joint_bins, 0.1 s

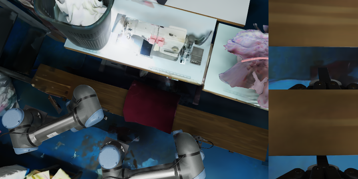R joints -147 -169 -94 3 107 -60, 279 -829 392, 33 2 -94, 6 -100 0, 0. L joints -136 -172 -124 41 96 -53, 205 -82 412, 25 -11 -96, 9 -99 14, 0. Camera 170 -370 2155, 19 7 -98, 36 -93 0

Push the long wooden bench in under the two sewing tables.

128 128 128 128 128 128 0 128 128 128 128 128 128 0
